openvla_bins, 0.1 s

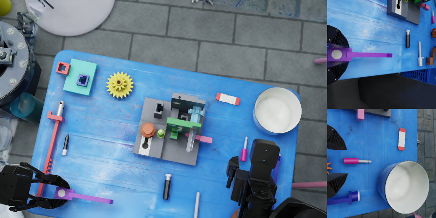R 193 129 1032, 8 -30 95, 99 17 -3, 40. L -234 194 1020, 69 26 67, -17 97 -20, 24. Camera 1089, 0 -21 -98

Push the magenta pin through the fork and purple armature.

128 127 134 128 130 131 109 128 128 128 128 128 128 0
